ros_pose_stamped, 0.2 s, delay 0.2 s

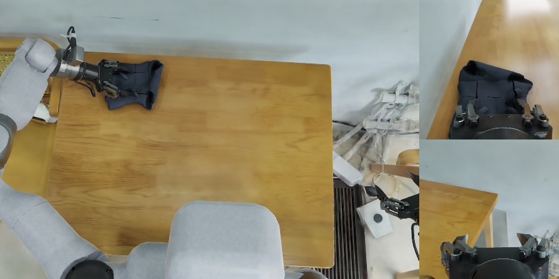R 296 -442 181, 75 32 -58, 38 -92 -1, 88. L 581 237 21, 8 -74 -67, -100 -9 -2, 61. Camera -22 -18 1414, 30 2 -95, 5 -100 0
right_pose: {position: {x: 0.2961, y: -0.4423, z: 0.1813}, orientation: {x: -0.871, y: -0.171, z: -0.450, w: 0.095}}
right_gripper: {position: 0.0878}
left_pose: {position: {x: 0.5806, y: 0.2368, z: 0.0209}, orientation: {x: 0.673, y: -0.618, z: 0.306, w: 0.266}}
left_gripper: {position: 0.0607}

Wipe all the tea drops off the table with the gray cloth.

left_pose: {position: {x: 0.5327, y: 0.2362, z: 0.0137}, orientation: {x: 0.674, y: -0.620, z: 0.297, w: 0.269}}
left_gripper: {position: 0.0568}
